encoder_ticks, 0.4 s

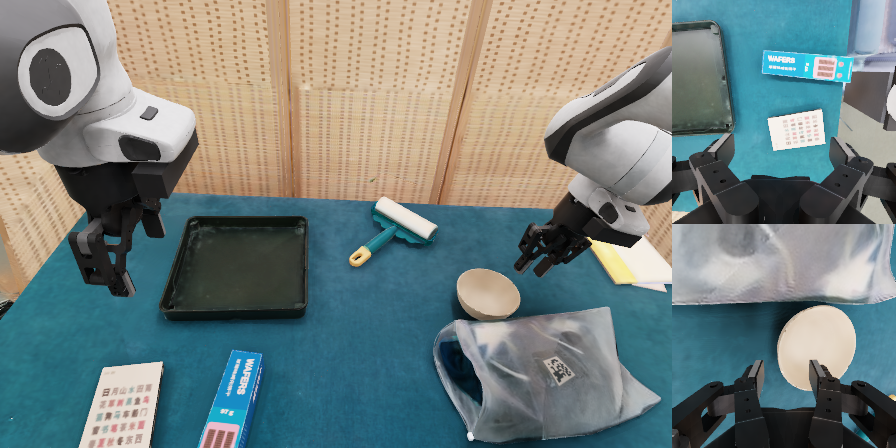R joints -9 26 -5 -111 24 124 91, 574 -332 114, -8 33 -94, -23 91 34, 42. L joints 0 -41 -1 -153 0 113 44, 335 252 319, 2 1 -100, -100 -1 -2, 85. Camera 8 16 670, 76 3 -65, 6 -100 3
1942,2339,1990,786,2320,3461,3082,42,2052,1579,2042,310,2051,3331,2552,85

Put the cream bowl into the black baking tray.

1945,2356,1993,784,2329,3482,3084,42,2052,1579,2042,310,2051,3331,2552,85
